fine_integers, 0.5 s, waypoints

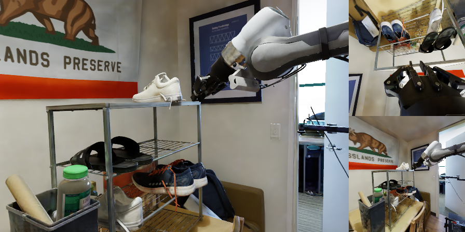R 539 11 639, 78 -11 -61, 19 98 6, 31. Camera 130 694 621, 60 -80 -6, -80 -60 -2
53875,1094,63927,2408,22149,-366,3138

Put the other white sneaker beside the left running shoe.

63264,-3131,77927,5604,21833,1425,3323
